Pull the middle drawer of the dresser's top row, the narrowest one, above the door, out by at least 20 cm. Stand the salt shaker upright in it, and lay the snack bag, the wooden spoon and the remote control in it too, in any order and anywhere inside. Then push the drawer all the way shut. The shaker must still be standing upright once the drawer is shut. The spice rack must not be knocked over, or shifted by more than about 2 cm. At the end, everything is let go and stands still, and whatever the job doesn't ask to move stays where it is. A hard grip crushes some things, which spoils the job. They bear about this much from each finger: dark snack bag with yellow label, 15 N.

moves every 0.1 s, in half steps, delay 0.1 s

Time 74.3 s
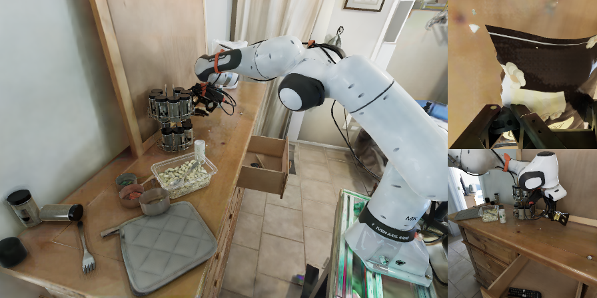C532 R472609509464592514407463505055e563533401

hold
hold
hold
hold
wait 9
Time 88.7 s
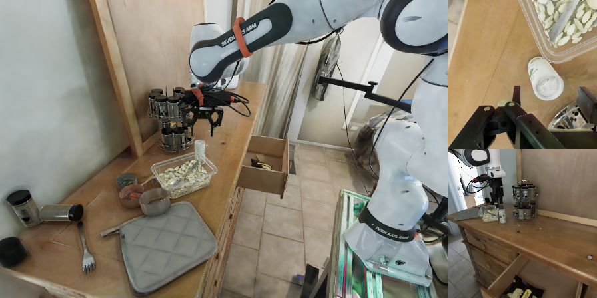C532 R485595423496600499401496485064e583492361

R496502509501506492500
R496500509501504492500
R496500509501504492500
R496502511503504493500
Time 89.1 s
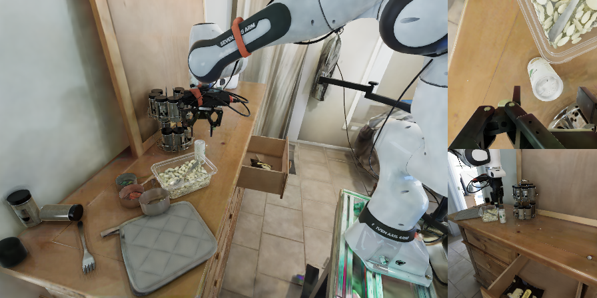C532 R484595423497600499401497486064e582493360

R498502512502504494500
R500502511
R502500507
R503498503
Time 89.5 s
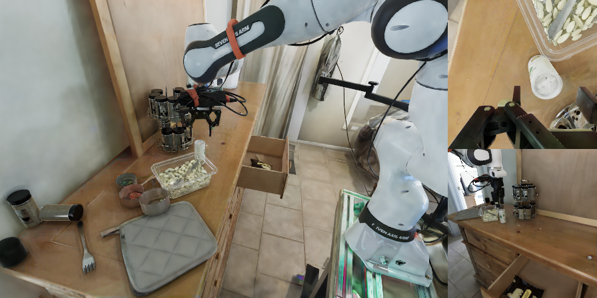C532 R484595424500600500401500488064e580494360

hold
R503496499
R501498496
R501498496
R501498496
R501498496
R501498496
R501498496
R501498496
R501498496
R501498496
R501500496
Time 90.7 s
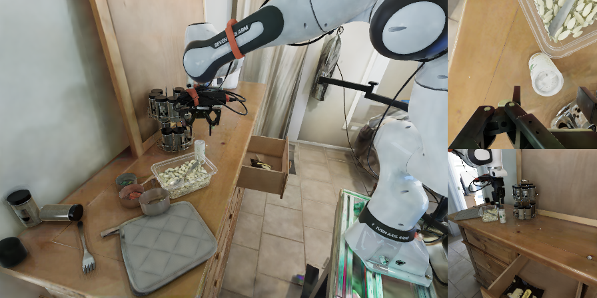C532 R484595425500600500401501488064e580494360

R501502496
R501502496
R501502496
R499516497
R497530497
R496546499
R492554504
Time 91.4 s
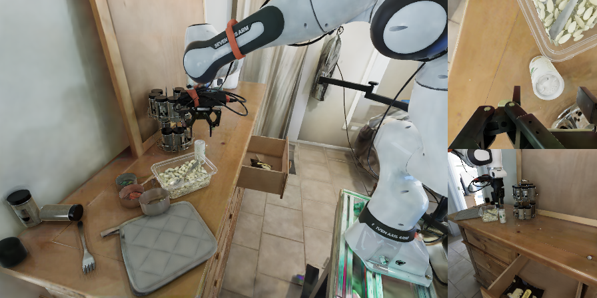C532 R484596423501600499401501488064e579494360

R488550510
R488548515
R487542517505498504500
R487538517505498504500
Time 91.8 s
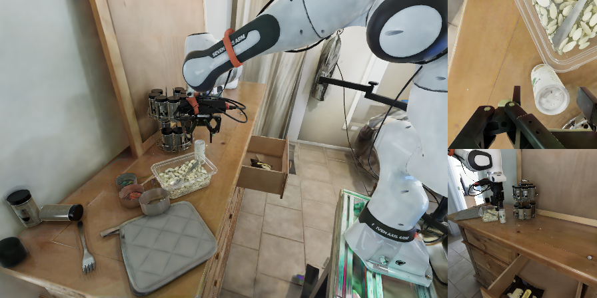C532 R485602422502600498401502489064e578495360

R489534517505498504500
R489526517
R489526517
R489528517
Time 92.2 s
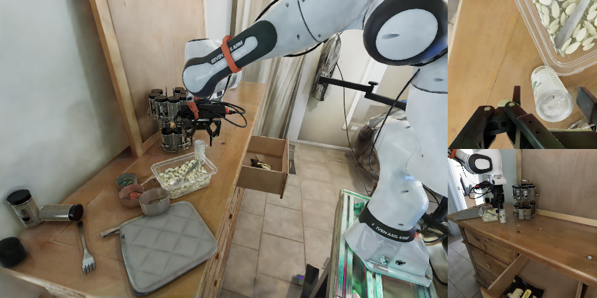C532 R485605422502600499401502489064e577496359

R489530517
R489528517
R489522517
R487518517
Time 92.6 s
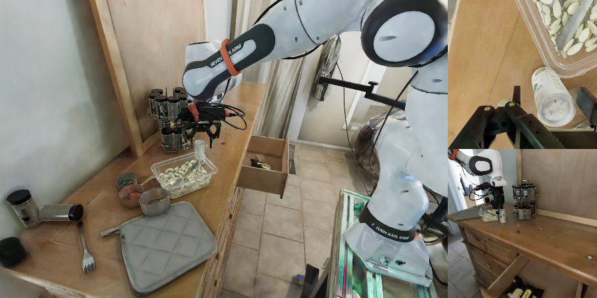C532 R485607422502600499401501489064e576497359

R487514517
R487512517
R493512514
R494508511
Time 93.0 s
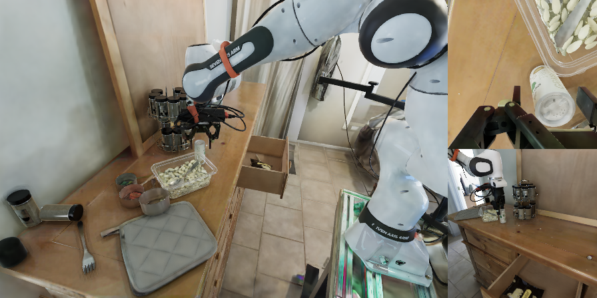C532 R484608423500600500401500488064e575497359

R496504505
hold
R496496499
R498496499
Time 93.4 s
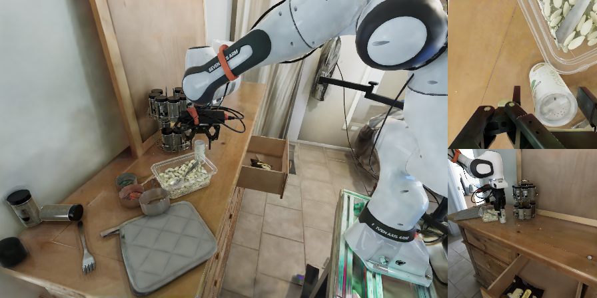C532 R483609424500600501401500488064e574498359

R498496499
R498496499
R498496499
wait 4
R503500499498500499460
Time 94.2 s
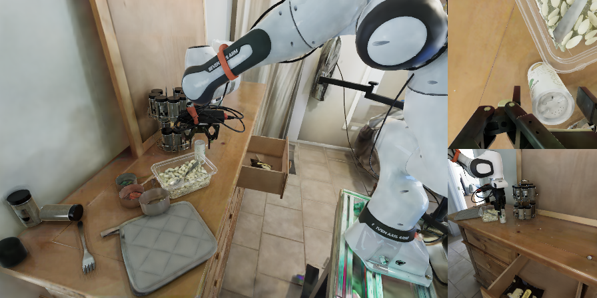C532 R483609424500600501401500488064e574498359

R503500499498500499460
R503500499498500499460
R503500499498500499460
R503500499498500499460
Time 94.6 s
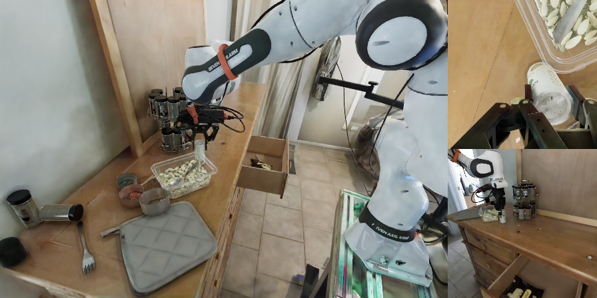C532 R483609424500600501401500488041e574498359

R503500499498500499460
R503500499501500498460
hold
hold
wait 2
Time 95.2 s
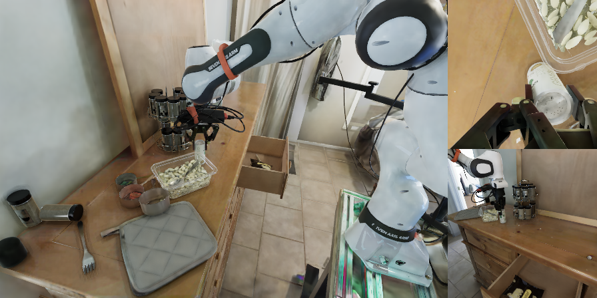C532 R483609424500600500401500488041e574498360

R502478501
R503458503
R516440515
R532426529
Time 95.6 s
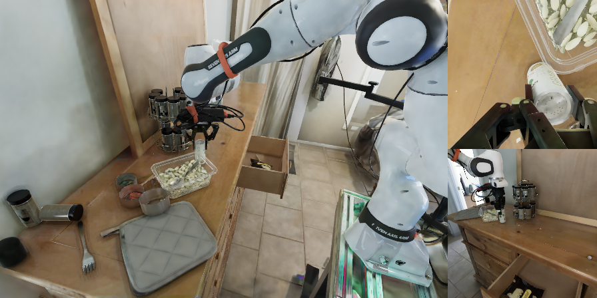C532 R483607424501600500401501487041e575497360

R555430542
R569440549
R561458538
R568480536499498504490
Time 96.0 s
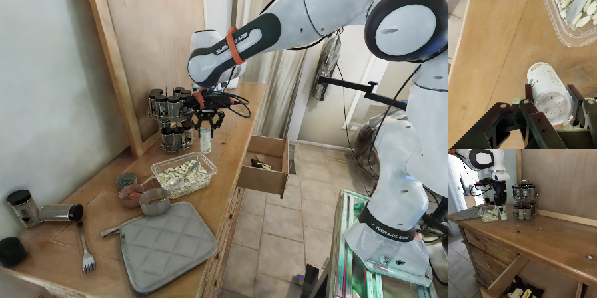C532 R489598431501600501401501488041e579495361

R573494538
R571500539
R575502545501494503490
R575502552500494504490
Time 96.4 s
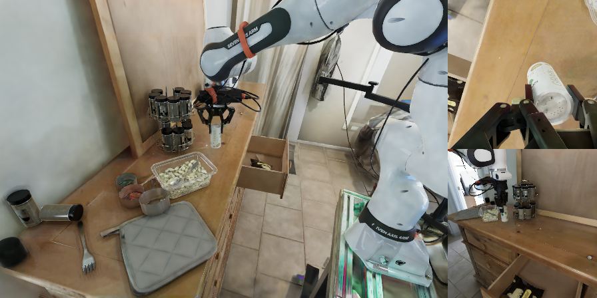C532 R499597438502600500401502488041e584492364

R568500547502494505490
R568502551502494507490
R570502552504494508490
R565504548504494508490
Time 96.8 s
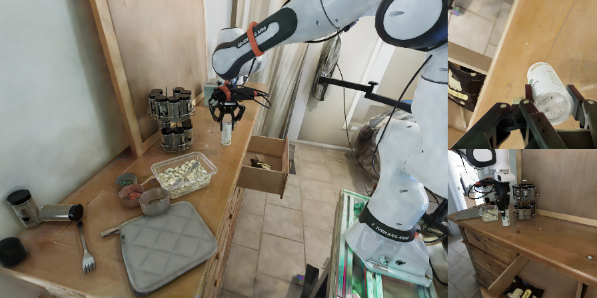C532 R509598446503600499401503486041e587491366

R568504551504492506490
R570504552504492506490
R563504549504494506490
R566504552504494506490
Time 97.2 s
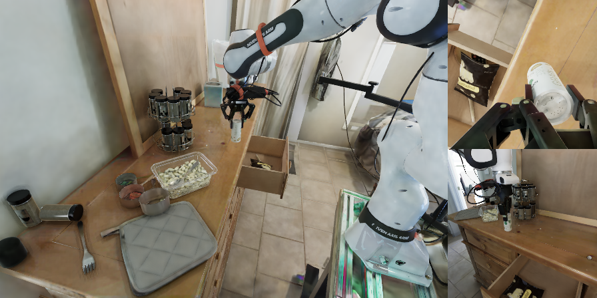C532 R521599455503600498401502483041e591490369

R567504555504494506490
R564504552504494506490
R565504554504492506490
R567506555504492506490
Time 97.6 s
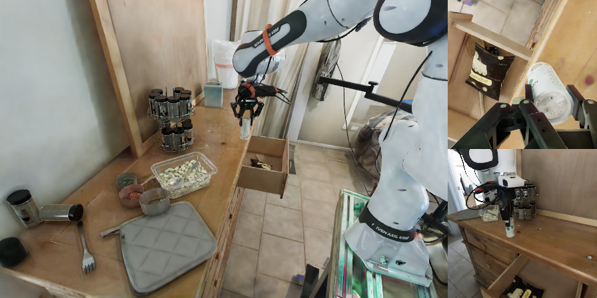C532 R530600462503600498402503481041e592490371

R559506552504494506490
R562506555504494506490
R564508558505494508490
R558510556505494508490
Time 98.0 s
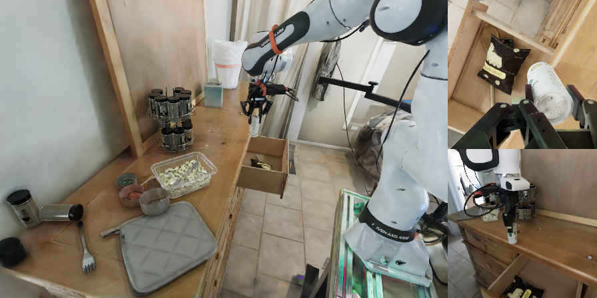C532 R540600470503600498402502478041e594490374

R559512559504496506490
R562514562505496504490
R556514562505496504490
R556518568507496503490
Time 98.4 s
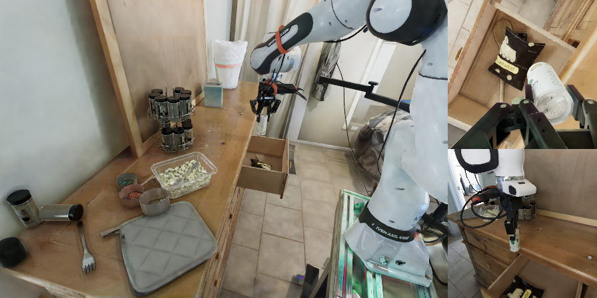C532 R551601477501600497403501476041e595490377

R553522575507496503490
R544522570507496503490
R542532576508498501490
R539542579508498501490
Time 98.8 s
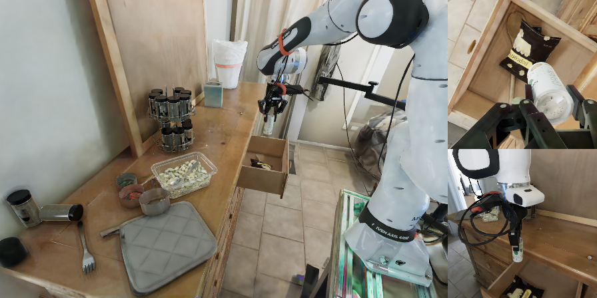C532 R560604484500600497403499474041e593492380

R530542573506498500490
R529552577506498500490
R528560579507498498490
R524558577509498499490
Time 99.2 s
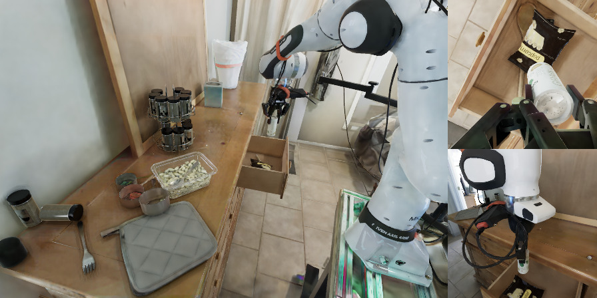C532 R567611493500600496404499474041e588497387

R526562580509500499490
R527564583509500499490
R526558580508500501490
R527562581508500501490
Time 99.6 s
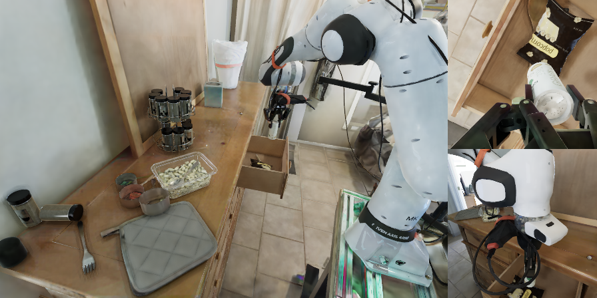C532 R571621501500600496404499474041e584504395

R527564583509500499490
R522558577509500499490
R519566574509498499490
R516574570509498499490
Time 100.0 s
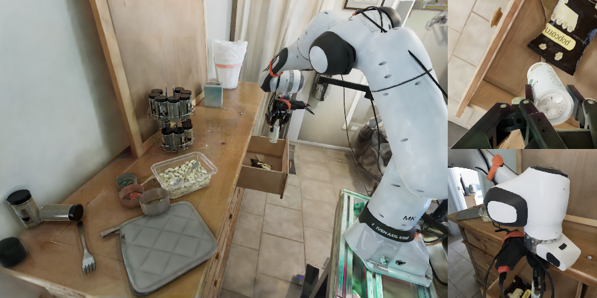C532 R575629507500600496404499474041e582511402

R513568563509500499490
R511576557509500499490
R506580551509500499490
R504574546508500501490
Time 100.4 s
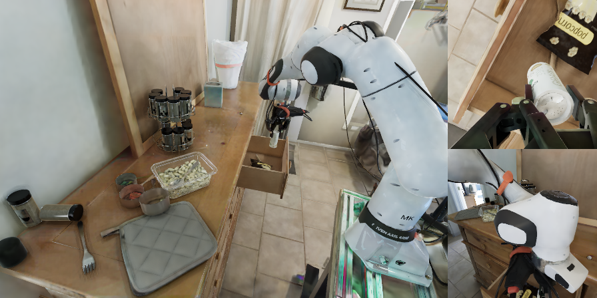C532 R578641512500600496404499474041e580519409

R504580542508500501490
R502584539511498500490
R501578537511498500490
R500576534511500500490
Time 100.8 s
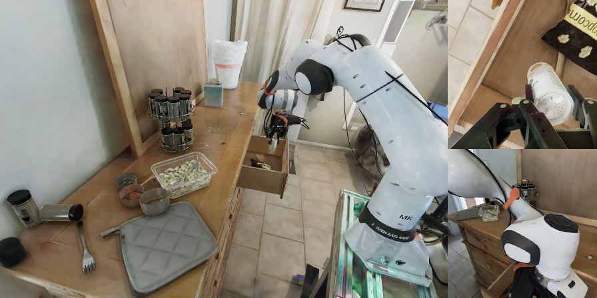C532 R578653514500600496404499474041e579527414

R501566532509500499490
R501556532509500499490
R503542533511500500490
R501532530510500502490
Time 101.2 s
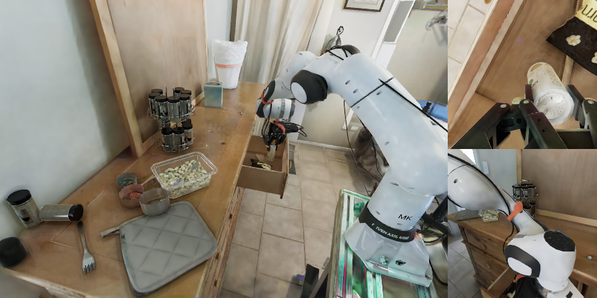C532 R578664515500600496404499474041e578534417

R502526529510500502490
R502522529510500502490
R503518527510500502490
R503518527509500499490
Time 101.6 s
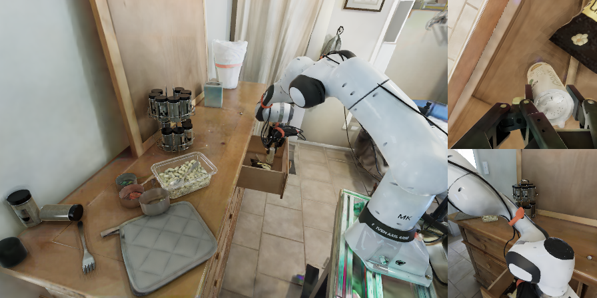C532 R578669515500600496404499474041e578538418

R502516524509500499490
R501514526509500499490
R502516524511500500490
R504510525510500502490
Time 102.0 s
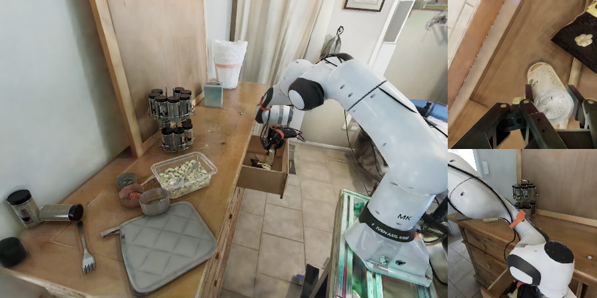C532 R578671516500600496404499473041e578540419

R504508525510500502490
R504508523511500500490
R504508523509500499490
R504508523509500499490
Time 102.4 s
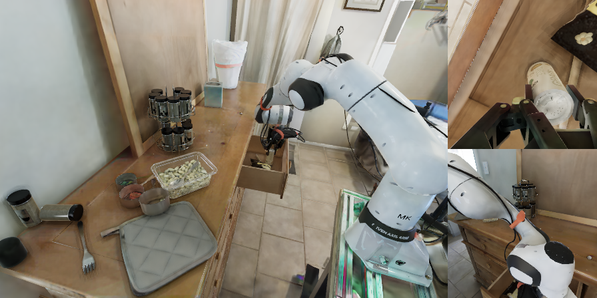C532 R578671516500600496404499473041e578540419

R504508523509500499490
R504508518509500499490
R504508512
R504508506
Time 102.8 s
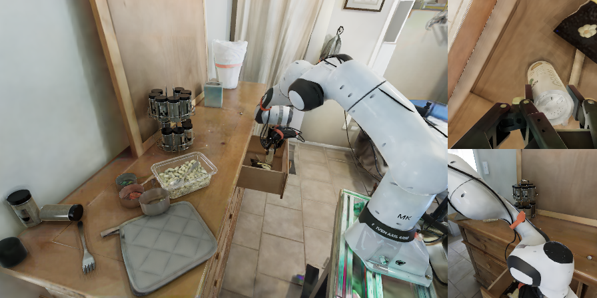C532 R577672518500600499404499473041e578541419

R506508502
R504508501
R504508500
R504508500
R504508500500500500515
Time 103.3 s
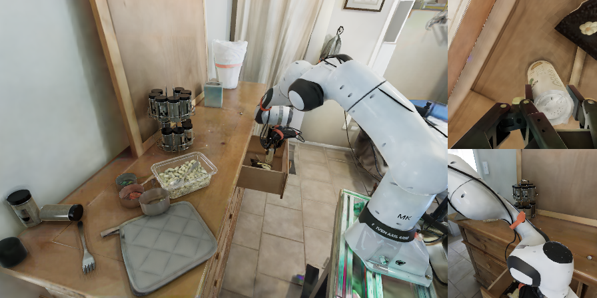C532 R577672519500600500404500473041e578541420

R504508500500500500515
R504508500500500500515
R503506499500500500510
R497496501
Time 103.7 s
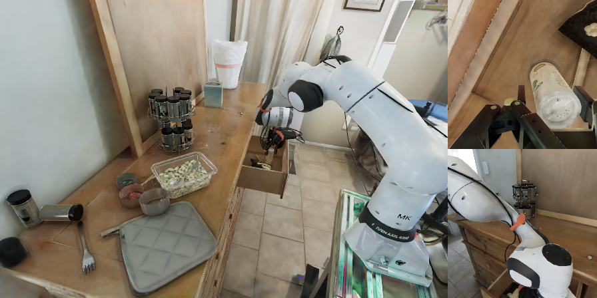C532 R579674518500600500404500473055e578542420

R493488502
R493484502
R496486499
R500490494
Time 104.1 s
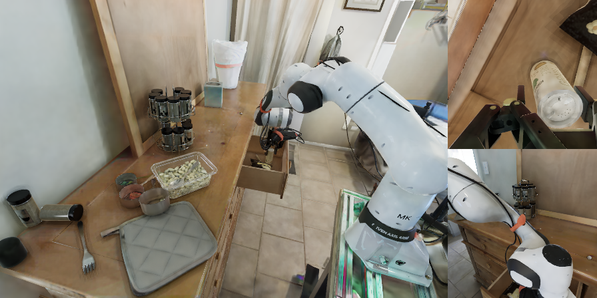C532 R578674520500600501404500473056e578542420

R501492492
R503492493
R504474491
R502454488
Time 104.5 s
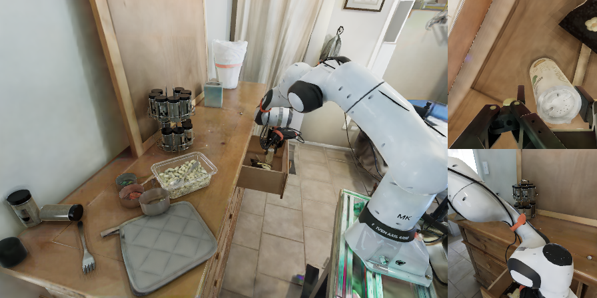C532 R578673520500600501404500473056e579541420

R510420480498500506500
R516394470500500511500
R522378457501500515500
R526370443503500520500
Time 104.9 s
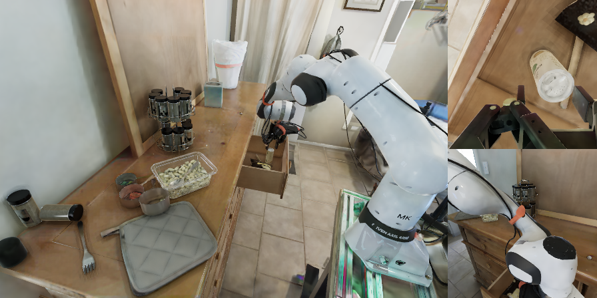C532 R579663521496600503404497473056e580535418

R523388438502500522500
R520410435500498522500
R511446447499498515500
R507476460499498508500
